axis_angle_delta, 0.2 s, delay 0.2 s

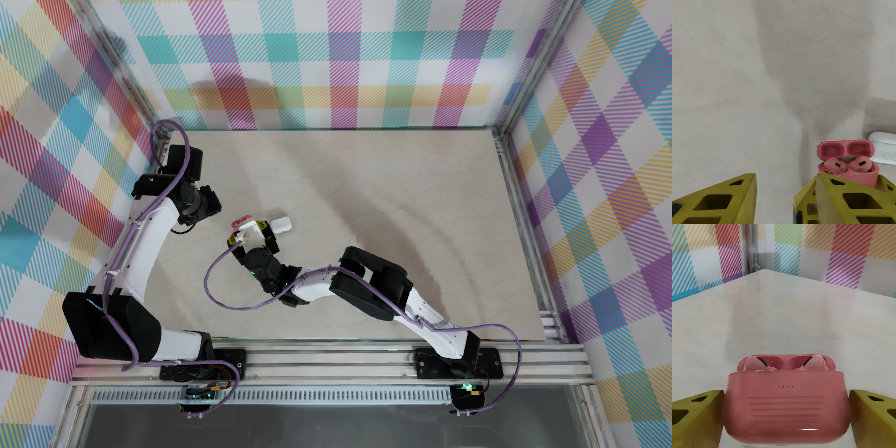R 323 222 90, 86 48 -15, 49 -87 6, 60. L 325 304 190, 41 12 -91, 45 -89 8, 29. Camera -150 -24 942, 50 1 -87, 0 -100 -1

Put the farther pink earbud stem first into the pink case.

right position: -3.9 0.3 -5.1; rotation: -0.43 0.87 0.24 22.7; gripper: 1.9
left position: -9.4 9.9 0.1; rotation: -0.02 0.02 1.00 23.0; gripper: 2.9
